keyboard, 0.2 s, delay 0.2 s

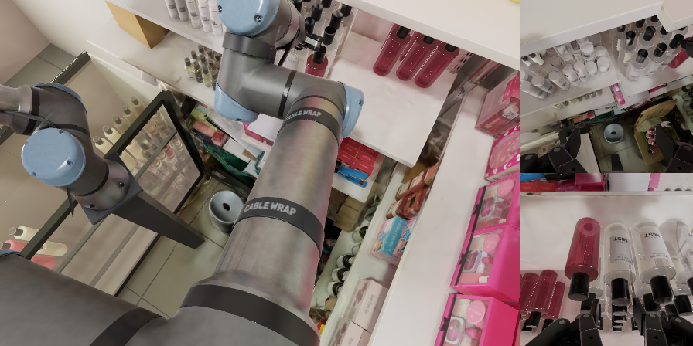R 90 464 515, 35 72 60, -86 0 50, 44. L -211 343 537, 35 89 29, 65 -1 -76, 88. Camera 645, 0 93 37, 100 0 0

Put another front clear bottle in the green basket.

R> d4 f8 w6 x1
